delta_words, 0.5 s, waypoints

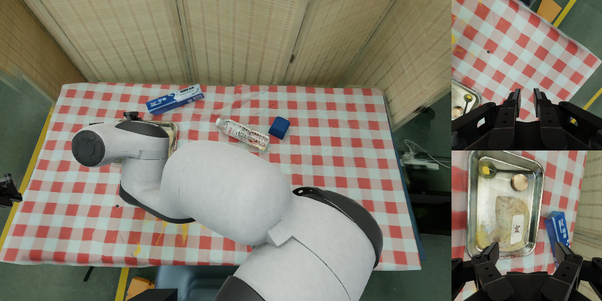R -273 702 334, -5 86 50, -7 -51 86, 72. L -524 588 105, 0 100 0, -85 0 -52, 18. Camera 865, 0 93 37, 100 0 0

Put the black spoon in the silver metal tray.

done
